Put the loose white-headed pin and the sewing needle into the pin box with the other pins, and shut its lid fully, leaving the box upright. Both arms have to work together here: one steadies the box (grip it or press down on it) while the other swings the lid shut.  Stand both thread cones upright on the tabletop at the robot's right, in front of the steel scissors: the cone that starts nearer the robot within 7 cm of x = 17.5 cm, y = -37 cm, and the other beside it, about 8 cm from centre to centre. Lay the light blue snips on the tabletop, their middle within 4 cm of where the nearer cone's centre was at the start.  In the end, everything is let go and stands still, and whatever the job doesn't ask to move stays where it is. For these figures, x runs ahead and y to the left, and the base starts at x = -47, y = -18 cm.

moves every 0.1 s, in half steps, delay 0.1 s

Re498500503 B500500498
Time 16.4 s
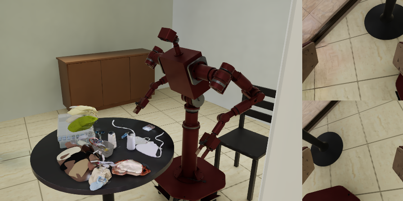C521 R467729787441571461470527592074e565652855 L577731617442573464471522593074e679650671 E500560

R493496507498500499500e490498513 L500504504
R492498514496500495500e479496527 L500504504
R490498520494502494500e469492539
R487498525494502491500e460486550
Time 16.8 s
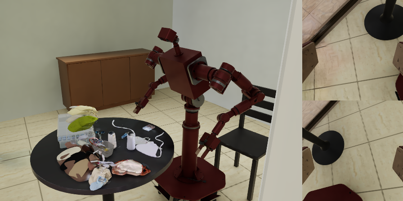C521 R467730790444572459472530591074e560650861 L577731617442573464471522593074e679650671 E500560

R484496530491500488500e445484558
R480494532491500485500e434476565
R479492534493502481500e422470569
R475488534493502481500e410464569
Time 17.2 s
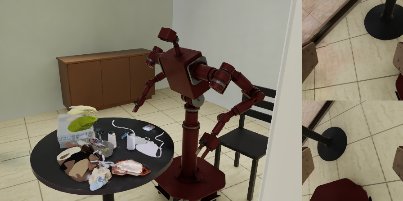C521 R464729797453576455478540589074e546645874 L577731617442573464472523593074e679650671 E500560

R470484533494504480500e401456566
R468480529494504475500e389448561
R464474525495504474500e380440553
R462468519496506472500e376432541
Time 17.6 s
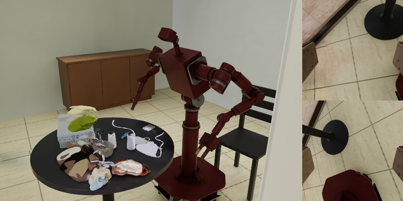C521 R458726804467582453491547588074e523634886 L577731617442573464472523593074e679650671 E500560

R462464512498504473500e370426528
R463460503501506472500e367422514
R464458494502508471500e365420499
R466456486504508470500e367418484
